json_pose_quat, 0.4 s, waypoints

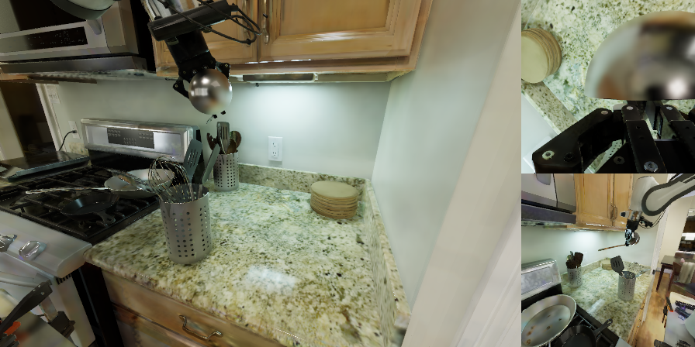R 463 -83 378, 30 -24 -92, -69 61 -39, 16. Camera 46 -390 404, 86 39 -33, 42 -91 2
{"arm": {"position": [0.463, -0.083, 0.378], "rotation": [0.090, -0.402, 0.894, -0.177], "gripper": 0.016}}

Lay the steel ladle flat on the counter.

{"arm": {"position": [0.528, -0.170, 0.271], "rotation": [0.122, -0.317, 0.941, -0.011], "gripper": 0.000}}
